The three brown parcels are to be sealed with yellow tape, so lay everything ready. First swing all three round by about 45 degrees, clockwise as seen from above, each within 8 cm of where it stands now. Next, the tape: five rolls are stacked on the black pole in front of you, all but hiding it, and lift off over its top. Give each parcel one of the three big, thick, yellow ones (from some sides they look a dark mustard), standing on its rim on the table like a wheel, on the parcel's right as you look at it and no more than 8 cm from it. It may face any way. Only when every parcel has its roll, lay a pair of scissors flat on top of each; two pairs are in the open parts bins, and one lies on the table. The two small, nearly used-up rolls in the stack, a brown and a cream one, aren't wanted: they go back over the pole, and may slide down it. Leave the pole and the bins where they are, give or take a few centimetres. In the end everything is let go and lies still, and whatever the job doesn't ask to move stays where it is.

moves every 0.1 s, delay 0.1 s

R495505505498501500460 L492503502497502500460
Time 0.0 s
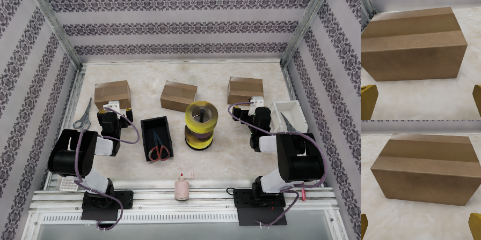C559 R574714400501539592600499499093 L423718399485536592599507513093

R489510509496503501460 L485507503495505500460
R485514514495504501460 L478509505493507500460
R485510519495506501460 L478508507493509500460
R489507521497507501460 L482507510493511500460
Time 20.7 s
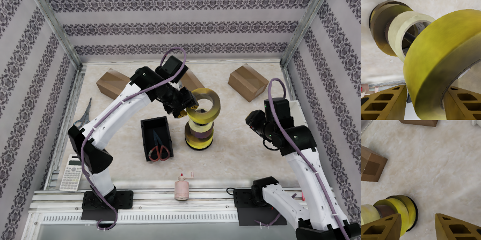C559 R566678361495577564578542455030 L507667366553584511580446528034

L469470509511503499490
L462474510513502502490
R488502500499500500500 L459474518518501505490
R476504501 L460472523523501507490
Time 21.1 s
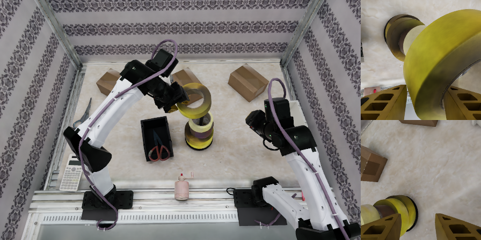C559 R565678361495577564578543455030 L498665370547587515583451527034

R479502501499501499500 L472471518521502504490
R479504505499505498500 L478471520522502503490
R476503507499508498500 L482471522522503503490
R470501507500507498500 L482472524522502503490
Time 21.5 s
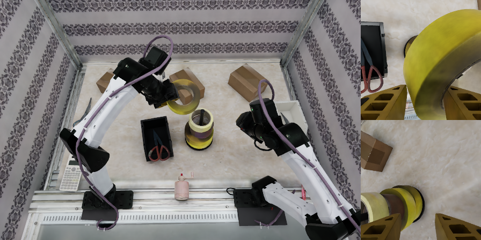C559 R555680360491579561580542458030 L489666375536590524589459520034

R469500509502508498500 L482472529524501503490
R471499509504509498500 L483472532525500503490
R470499509504508499500 L485472533526500502490
R469498509506508499500 L485475533526500503490
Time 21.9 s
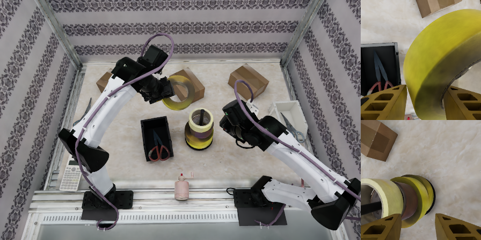C559 R542683360491581558581540457030 L484665380527590535593466514034

R467498510507508499500 L484477534525500504490
R467499510507507498500 L485476535525500505490
R481498510506507498500 L482476539527499507490
R495495509506506499500 L479477543529499509490
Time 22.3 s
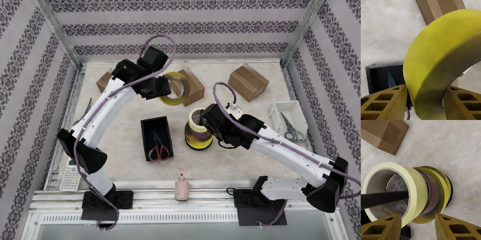C559 R529685361492580560580541457030 L480667387518587546597476509034

R505494507505506498500 L475479545529498511490
R506494505504504497500 L473477548530497512490
R506495504503503497500 L473476549530496513490
R506495503503503497500 L474475549531495514490
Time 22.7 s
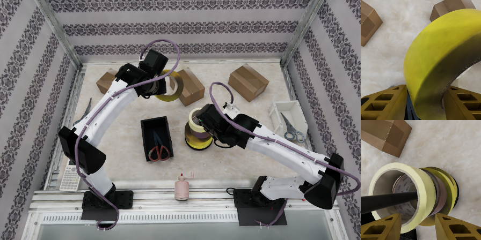C559 R527684362493578562578543455030 L473672396504582557600492505034

R505497502502502497500 L474476549530494515490
R505499501501501497500 L473477549529493516490
R504501500 L472480550527491517490
R503502499 L471485551526490518490
